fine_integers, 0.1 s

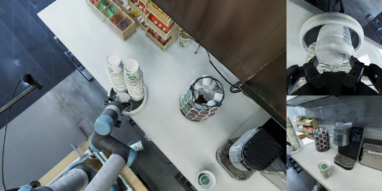R 361 302 105, 55 35 -76, -53 85 0, 75. Camera 245 -17 1240, 18 22 -96, 75 -66 -1
36147,30211,10486,-6796,23487,2557,7485

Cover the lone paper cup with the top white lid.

35672,29960,11698,-6788,23464,2554,5963
